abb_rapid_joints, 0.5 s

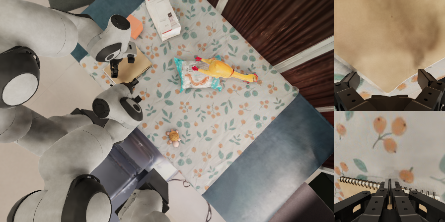R joints 91 35 -37 -134 -29 186 143, 343 226 32, 42 19 -88, -90 13 -41, 1. L joints 17 15 -3 -147 15 138 -7, 323 360 19, -41 6 -91, -54 -82 19, 85. Camera 332 -28 974, 4 5 -100, 73 -69 0
T_ROB_R: MoveAbsJ [91.0,35.3,-37.0,-133.8,-29.1,186.5,143.0], vmax, fine, tool0;
T_ROB_R: g_MoveTo 1.2;
T_ROB_L: MoveAbsJ [17.4,15.3,-2.5,-146.8,14.8,138.1,-7.5], vmax, fine, tool0;
T_ROB_L: g_MoveTo 84.6;

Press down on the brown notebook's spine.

T_ROB_R: MoveAbsJ [92.8,38.0,-38.1,-132.7,-26.1,188.4,141.7], vmax, fine, tool0;
T_ROB_R: g_MoveTo 0.1;
T_ROB_L: MoveAbsJ [16.5,15.8,-1.8,-146.3,17.3,137.6,-10.3], vmax, fine, tool0;
T_ROB_L: g_MoveTo 84.5;
